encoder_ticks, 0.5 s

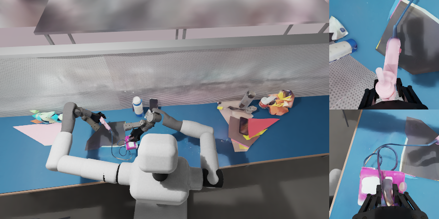R joints 68 4 -79 -86 30 42 52, 281 222 238, -26 62 -74, 92 40 1, 21. L joints -63 83 68 -75 5 -58 -58, 429 458 216, 25 -39 -89, -58 68 -46, 32. Camera -181 -12 1388, 52 2 -85, 5 -100 1
2827,2095,1150,1073,2389,2530,2644,21,1336,2987,2820,1196,2109,1389,1393,32

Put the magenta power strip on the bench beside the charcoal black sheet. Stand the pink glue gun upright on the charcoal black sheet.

2767,1991,1042,1228,2326,2461,2610,0,1460,2832,2734,1347,2210,1388,1323,0
